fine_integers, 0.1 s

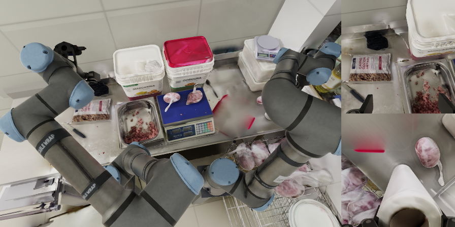R 398 -732 267, -1 0 -100, 80 -60 -1, 67. L 368 306 516, 47 2 -88, 0 -100 -2, 88. Camera -167 -18 1122, 50 -3 -87, -8 -100 -1
39759,-73153,26739,-28043,-14032,146,6716,36824,30638,51632,-30302,26,-7653,8751

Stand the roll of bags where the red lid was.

39616,-71785,31192,-28078,-14049,105,2637,36824,30637,51634,-30302,27,-7653,8760
